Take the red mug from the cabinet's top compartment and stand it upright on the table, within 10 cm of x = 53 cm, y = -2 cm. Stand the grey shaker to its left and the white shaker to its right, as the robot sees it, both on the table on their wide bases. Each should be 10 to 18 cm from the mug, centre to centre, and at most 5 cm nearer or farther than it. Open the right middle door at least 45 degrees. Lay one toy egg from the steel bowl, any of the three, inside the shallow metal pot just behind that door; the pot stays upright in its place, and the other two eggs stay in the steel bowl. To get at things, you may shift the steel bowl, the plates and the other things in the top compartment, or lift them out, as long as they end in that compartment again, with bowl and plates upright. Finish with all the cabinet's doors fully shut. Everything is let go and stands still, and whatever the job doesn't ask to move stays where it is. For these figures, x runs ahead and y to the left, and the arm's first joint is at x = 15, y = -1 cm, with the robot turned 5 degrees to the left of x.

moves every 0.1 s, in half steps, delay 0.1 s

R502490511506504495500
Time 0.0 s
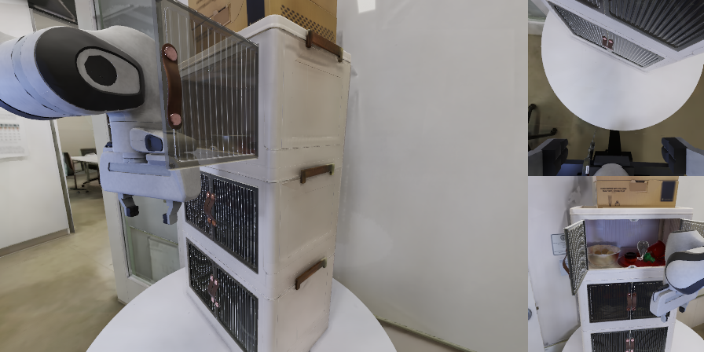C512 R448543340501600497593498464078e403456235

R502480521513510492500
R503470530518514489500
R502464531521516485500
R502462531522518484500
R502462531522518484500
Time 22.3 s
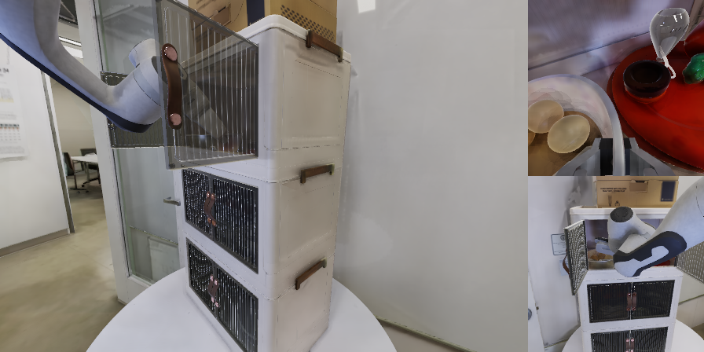C512 R469511413556572542544517412003e402453284

R508446452510498490496
R504440448511496488496
R499436447514490488496
R496434445515486486496
R495438446514476488496
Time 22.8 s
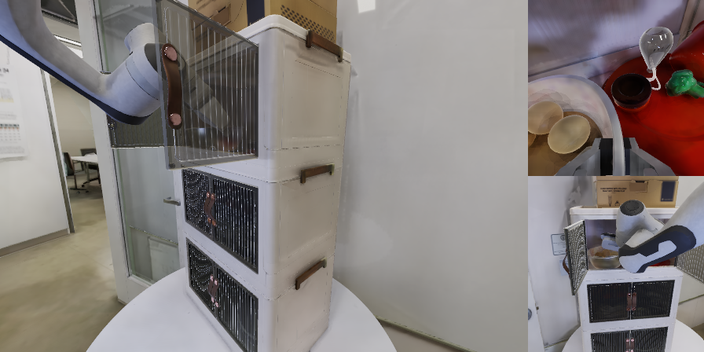C512 R471505407555571544548516414003e399452278

R492444450512470491496
R491454458512464494496
R491462466510462497496
R489468472510464497496
R489472477508464499496
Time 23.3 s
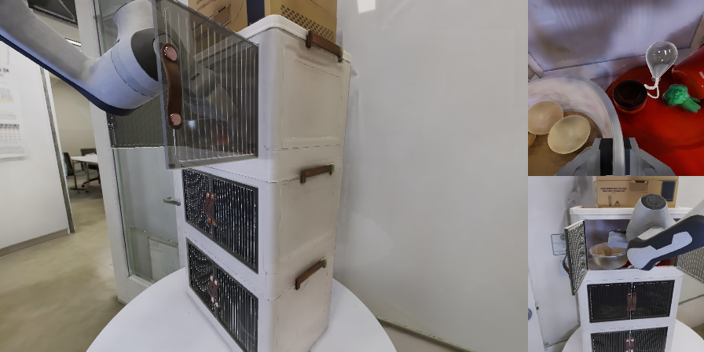C512 R470500400547570555566514426003e400451269

R490472483510464500496
R491472486510464503496
R492474487510466503496
R492474487510466503496
R489478487509466502496
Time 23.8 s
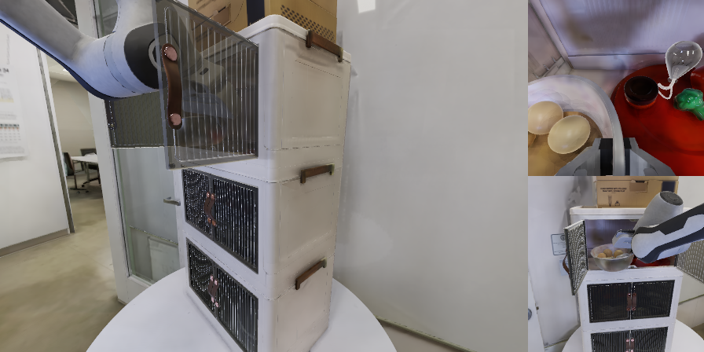C512 R468500397532571562582513444003e406450262

R483480485509464502496
R476484482508464503496
R470486480508462503496
R461490476508462503496
R454492471508462506496
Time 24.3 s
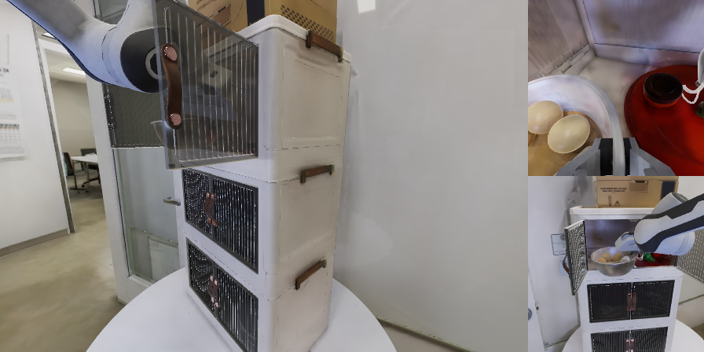C512 R464501397515573567593512466003e412450258

R442500464508460506496
R431508459508460506496
R413522456506456505496
R397536454505454506496
R396544456507458508497
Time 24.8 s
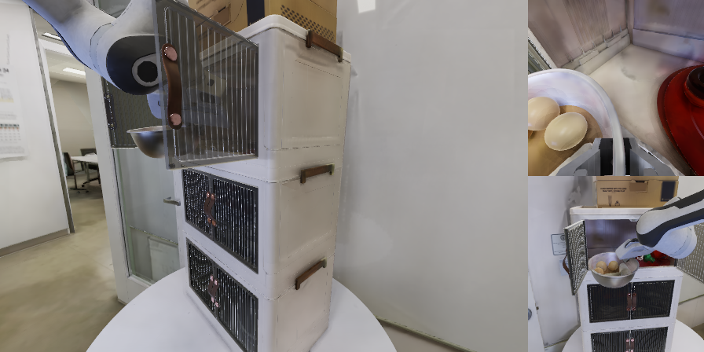C512 R452507394494574567599512494003e417450253

R404542459508462509497
R420540463510468510497
R435536467510474510497
R449534472511480508497
R458532476511484508497
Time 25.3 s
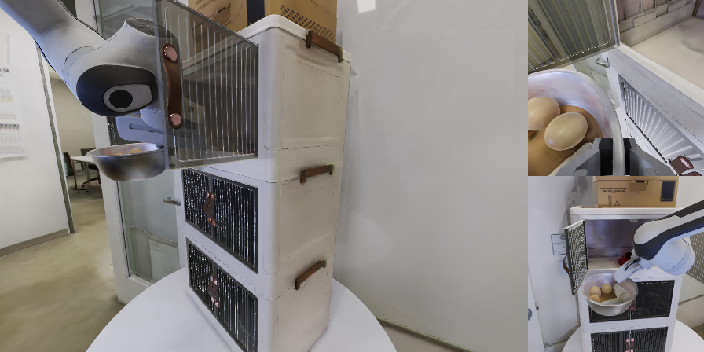C512 R434520390476576561597514520003e422450251

R461536482511488508497
R465542487512490507497
R462570492511490506497
R456598495509490504497
R460628500506492502497
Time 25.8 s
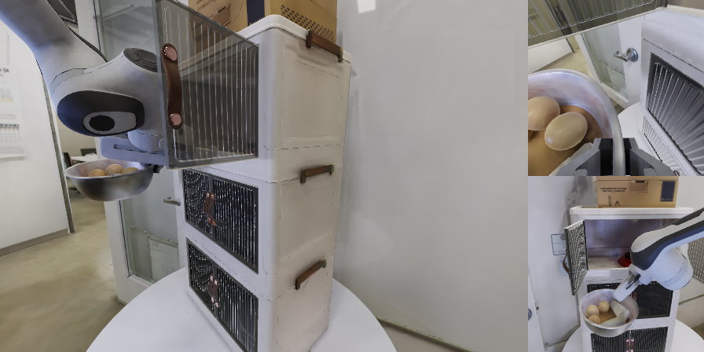C512 R424532387465574558592517535003e425450255

R464646505504494501497
R474656511
R484660518501504496497
R496660529502508494497
R499662539501508496497
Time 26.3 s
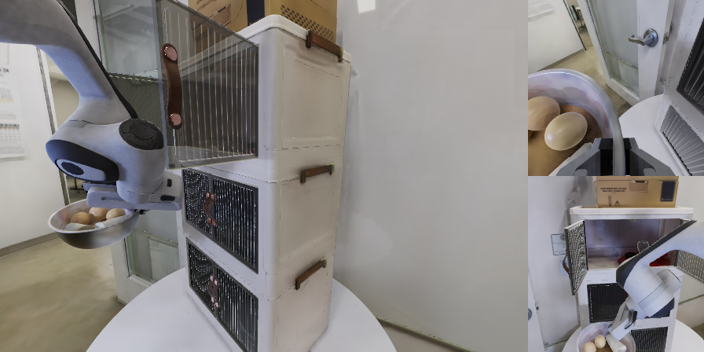C512 R414561385458572556588519542003e423451275

R501668543501510496497
R504672542501510496497
R505676541501510496497
R506678539501510496497
R506678539501510496497
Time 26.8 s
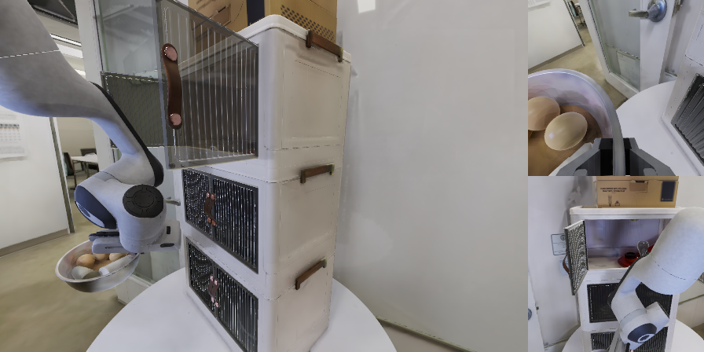C512 R410593388458572556588519543003e404461304

R509678539501512496497
R512670541502512497497
R516662546502512497497
R520636547504510498497
R524614548504510498497
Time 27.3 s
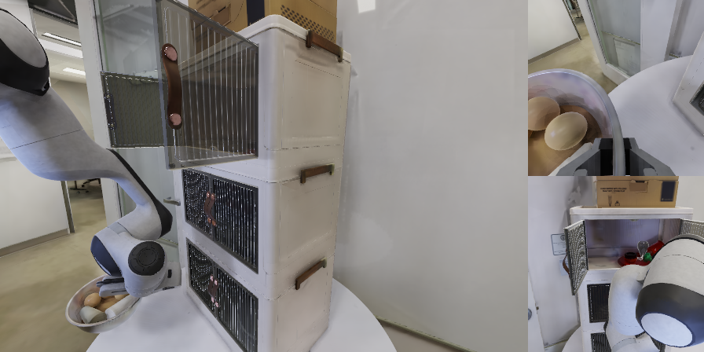C512 R408626391459573555589519542003e392484327

R526590542504510498497
R525574536506512499497
R523554529506512499497
R521542525506512499497
R519524521506510499497
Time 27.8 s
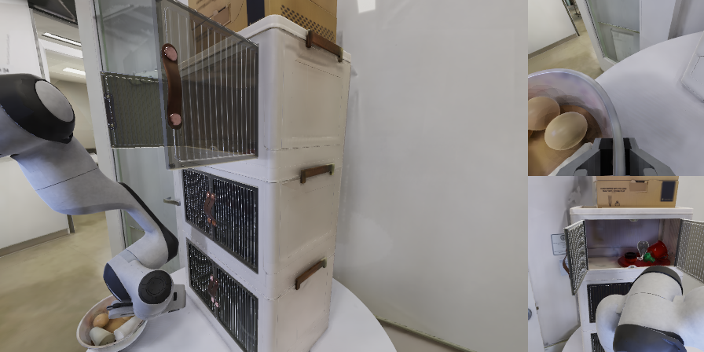C512 R408645394459574554589519542003e389502337

R519510521507510498497
R520504520507510498497
R521504515507510498497
R522502514505510496497
R522500514505510496497
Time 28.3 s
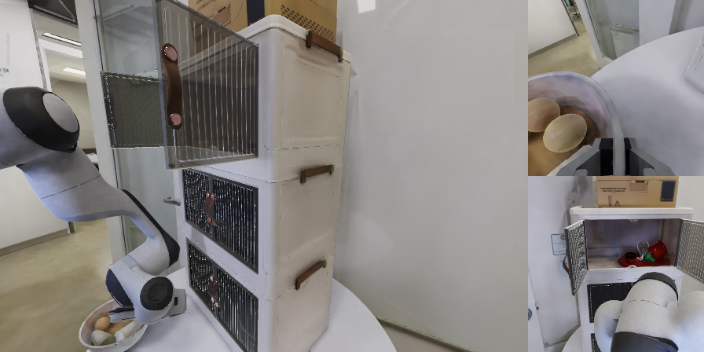C512 R408649395459573555589519541003e389506338

R521500513505510496497
R521500513505510496497
R521500513505510496497
R519500511504508498497
R516500509502506497497
R511500506
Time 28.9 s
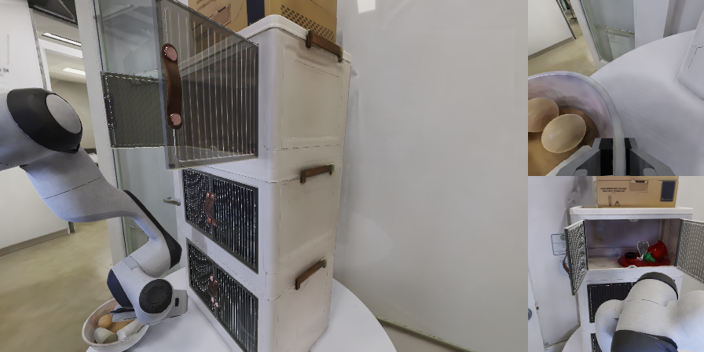C512 R410649396461572558590518539003e390506338

R506500502
hold
hold
hold
hold
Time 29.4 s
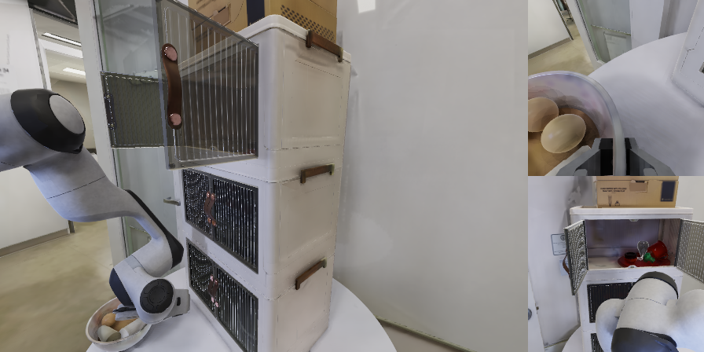C512 R411649397462572559591517538003e391506339

R497500498
R497500498
hold
hold
R497500498
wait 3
R497500498500498500520
R497500498499498502520
R497500498499500502518
hold
hold
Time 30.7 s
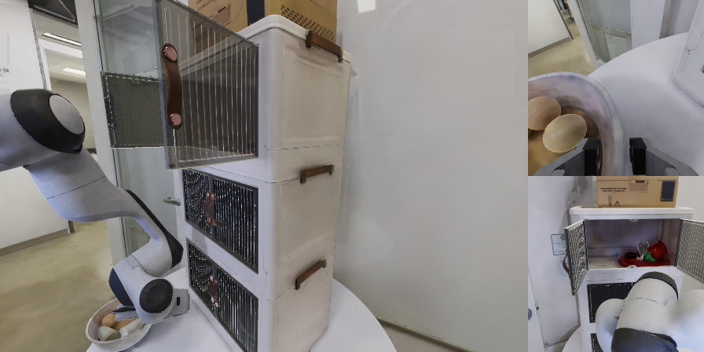C512 R411649397463572558591516538024e391506339

hold
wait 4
R508484486
R518470476
R523434465488500496500
R524398458478498489500
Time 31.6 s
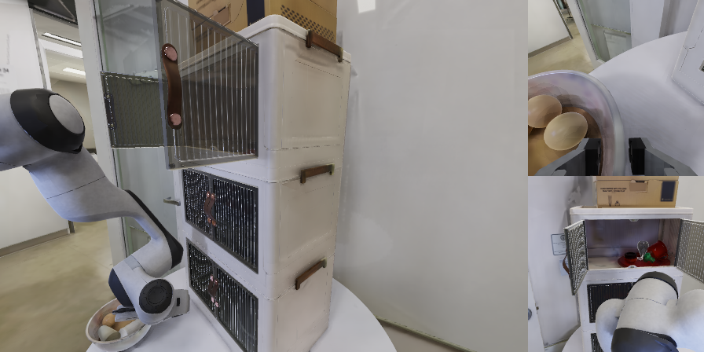C512 R412649396463573558591517538023e391505338

R491376461463490480500
R449364468452482474500
R409388468449472475514
R386420463451466476514
R394456459455462477515
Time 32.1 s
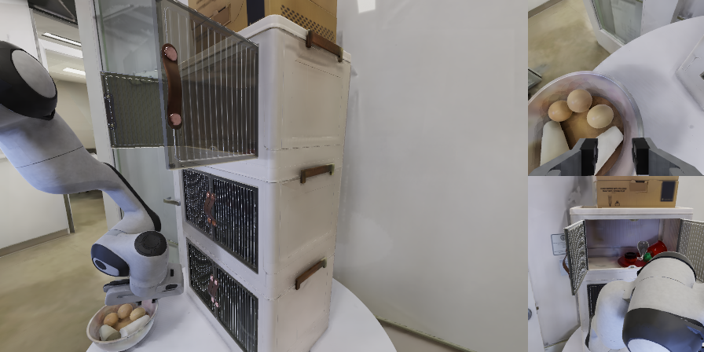C512 R406633391469590531589515543033e387491330

R419482458458460476506
R447494464457458474505
R466494472459456472500
R478492479458454469500
R483494485457454468500
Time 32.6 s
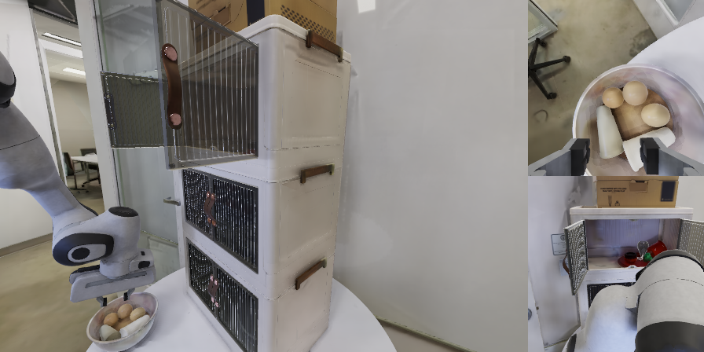C512 R388630385482598496576517563042e378487323

R488496496461458469500
R492502504464462471500
R502506507477476481500
R511508508485486487500
R520504507493494492500
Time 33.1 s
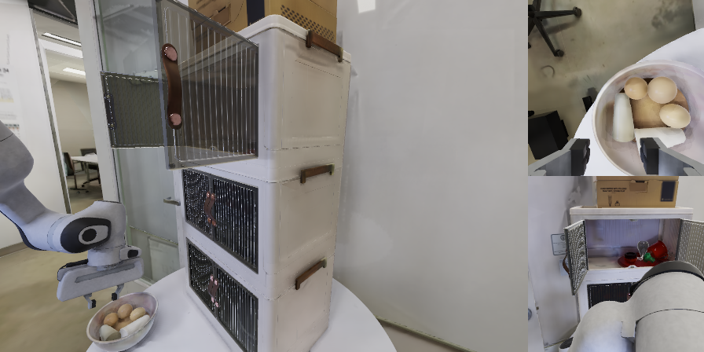C512 R383629382501597474562520576042e370490319

R522500507494498495500
R520494507495500496500
R515492506
R512494507
R508498503
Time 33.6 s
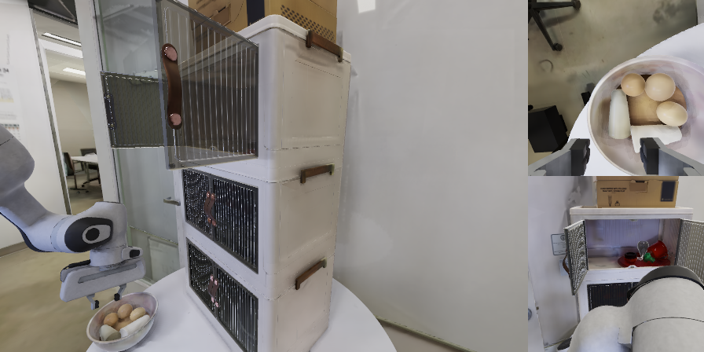C512 R385629383504596472561520577042e369492319

hold
hold
hold
hold
hold
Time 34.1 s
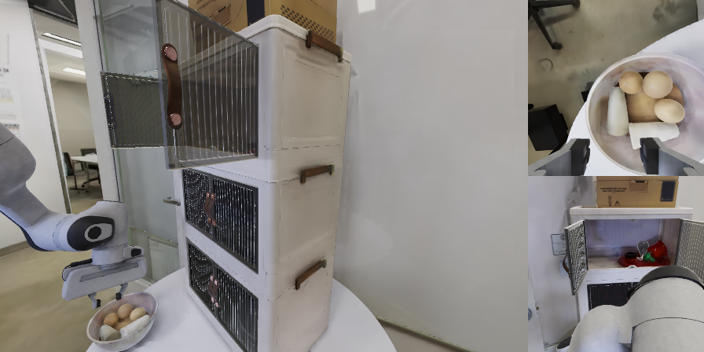C512 R386629383504596471561520576042e369492320

hold
hold
hold
hold
hold
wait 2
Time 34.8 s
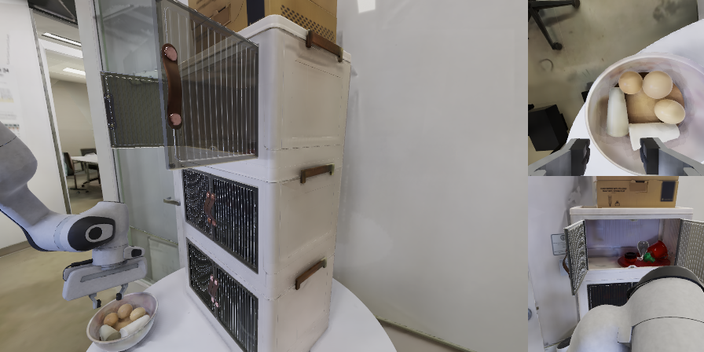C512 R386629383504596471562521576042e369493320

R498518496500498500500
R497538490500496500500
R497566488500492500500
R499584487503490500500
R503574492503490500500
R507566498503490500500
R507556500504492501500
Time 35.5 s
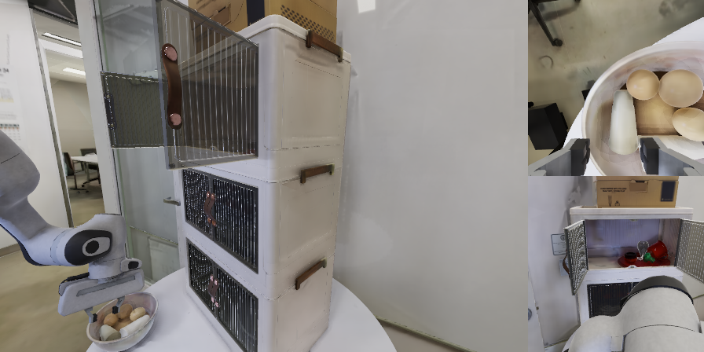C512 R384639380505595469560522577042e369498323

R508548506506492502500
R506546505505494504500
R506534505505494504500
R508532506509496502500
R507528508512496501500
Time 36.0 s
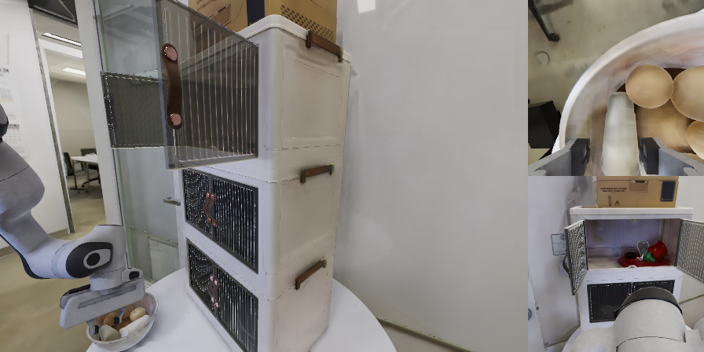C512 R385647379507595469559522578042e369504326

R505524506512496501500
R505524506514496498500
R510524507516496495500
R510520507516496495500
R511518506519498491500
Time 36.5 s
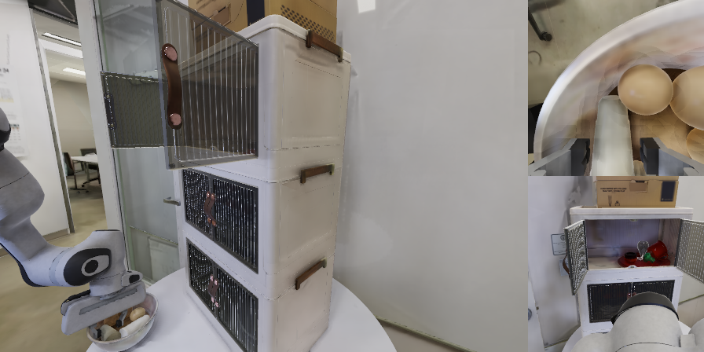C512 R386650380509596474559516579042e368506326

R511518506520498490500
R509514504520498490500
R508510499514498491500
R506504495510500493500
R506500495508500496500
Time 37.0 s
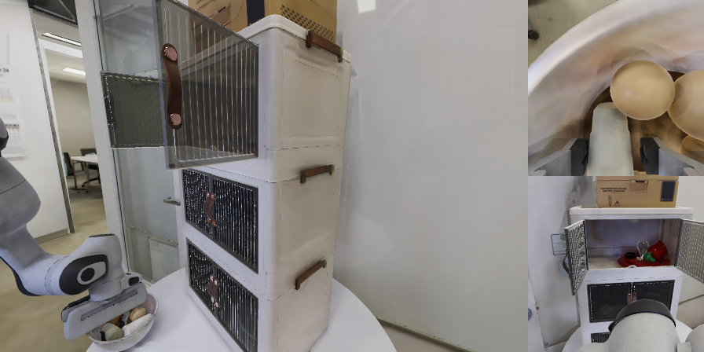C512 R387653381512597480558509581042e366509326

R505496496508502496500
R507496498508502496500
R506496495505500496500
R508496493
R506498495
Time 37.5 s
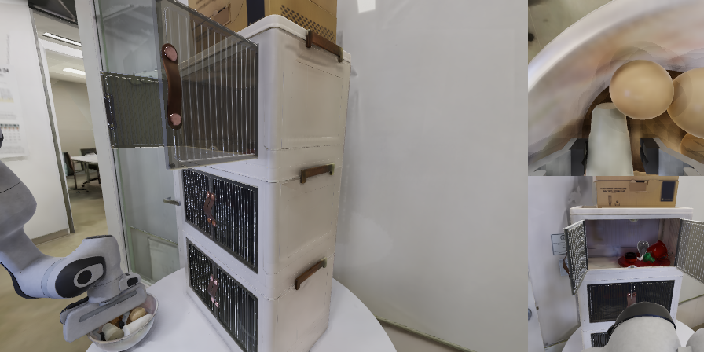C512 R387653381513598483559506580042e365509325

R504498498
hold
hold
hold
hold
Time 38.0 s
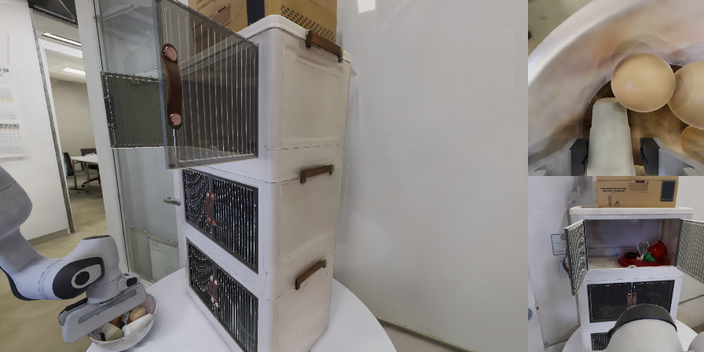C512 R388653380515598484559505581042e364509324

hold
hold
R499502502499500502472
R499502502499500502472
R499502502499500502481
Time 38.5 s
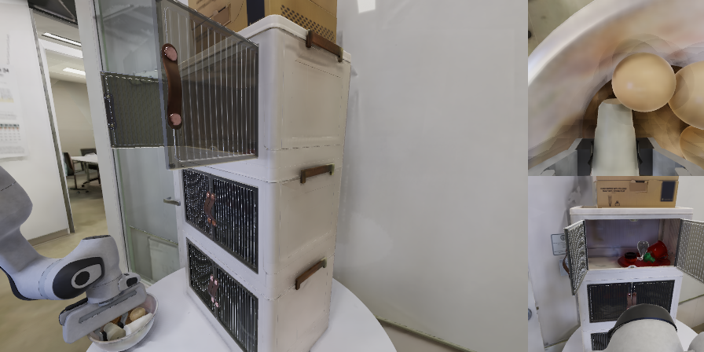C512 R388653380515598484558505581033e364509324

R499502502499500502481
R499502502499500502481
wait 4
R499480502
R497458500
R498420499500502503490
R501384496501504506490
R527372477506516522490
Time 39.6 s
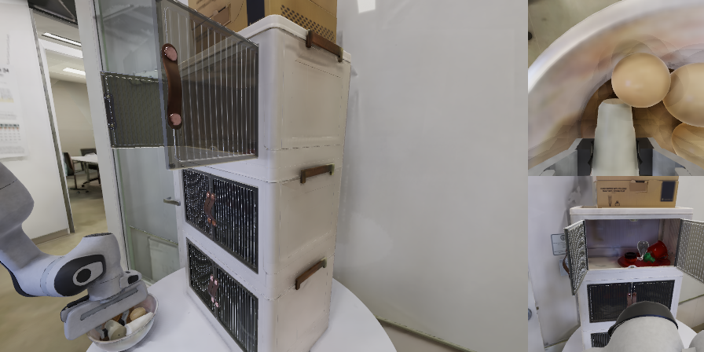C512 R388650382514598484559505581033e366506324

R546372457509528539490
R570394442516538552490
R585414439524544558490
R588436445530544550490
R582450453532540541490
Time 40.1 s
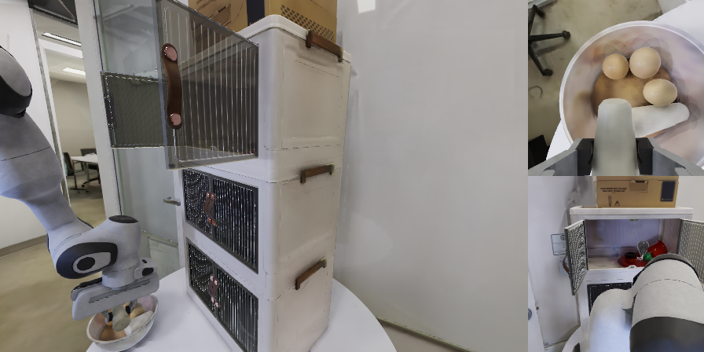C512 R397635378485599494571515569033e384489327

R570466462535536531490
R557480467535532523490
R551494471540530520490
R546504472546528519490
R544512478555528520490
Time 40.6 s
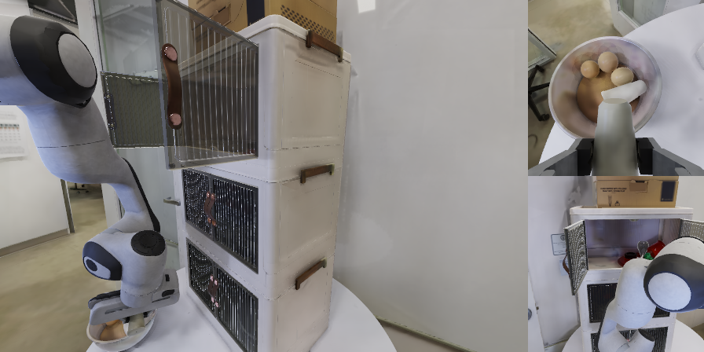C512 R412632374466590526583515553033e408482330

R548518478562526521490
R547528480568524523490
R544536478569522521490
R535542479572522521490
R530546480572520521490
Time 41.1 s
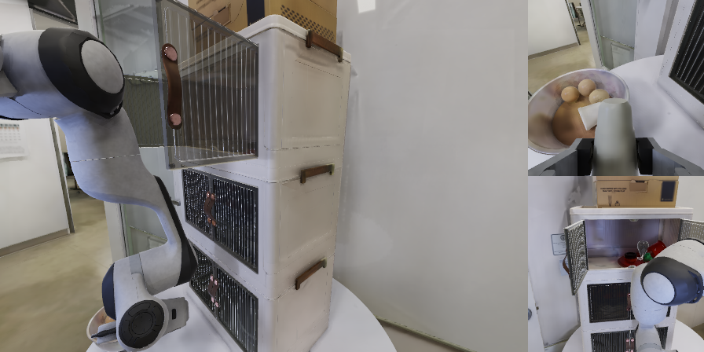C512 R420635374462563568590506544033e418488334

R520546483566516519490
R512548484560514517490
R503556490547510514490
R494564498535506513490
R488564503520502510490
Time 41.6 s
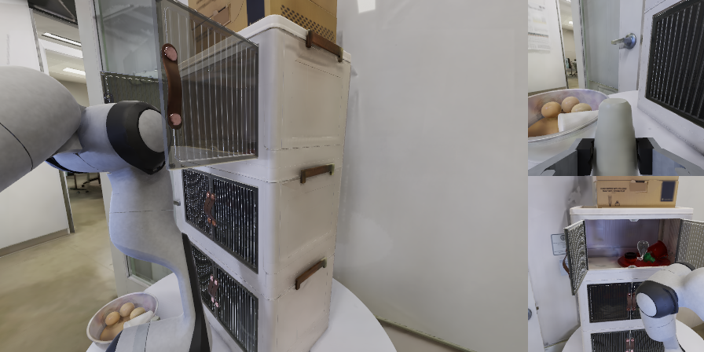C512 R426641372468525591594498534033e431509342

R486560505510498507490e524580508
R484544505504496505490e518552503
R485528504501496506490
R486518499501496506490
R485514497499496504490
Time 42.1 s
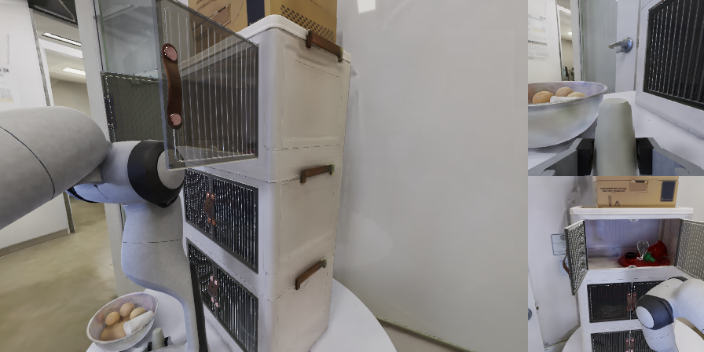C512 R426650373469517594595497532033e436523344

R485512494499494504490
R483510493498494506490
R483508493498494506490
R483506493498494506490
R484506491498494506490
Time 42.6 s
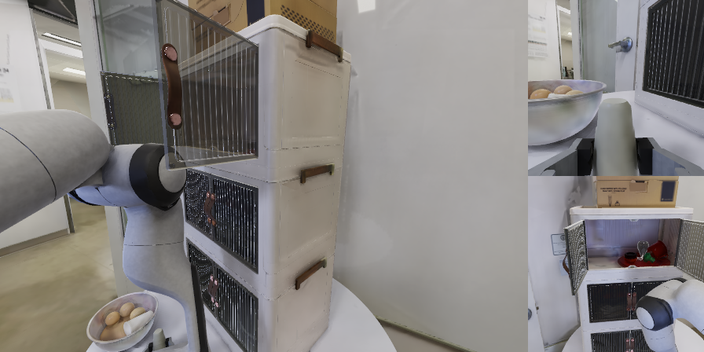C512 R426651373469517594595497532033e436524344

R483506490498494506490
R484504491498494506490
R489504494499496504490
R494500498
hold
hold
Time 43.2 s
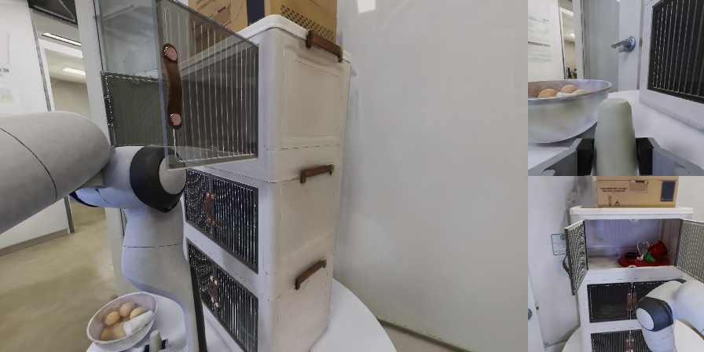C512 R424652372467517593594498534033e436525344

R500500500499500502523
R503500500499500502523
R502500501499500502521
hold
hold
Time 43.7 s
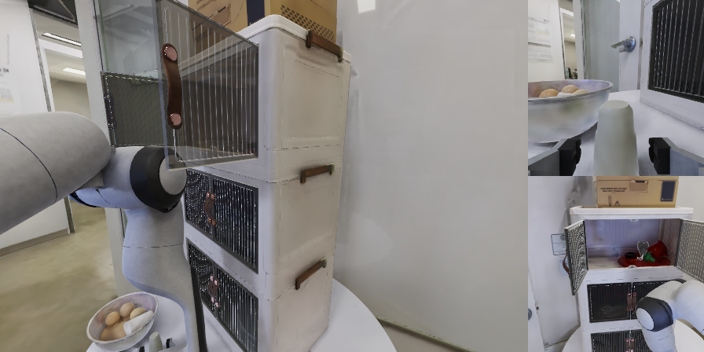C512 R424652372467517593594499534057e436525344

hold
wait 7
R502478494
R504456491
R504416488494500501500
R502380487489500502500
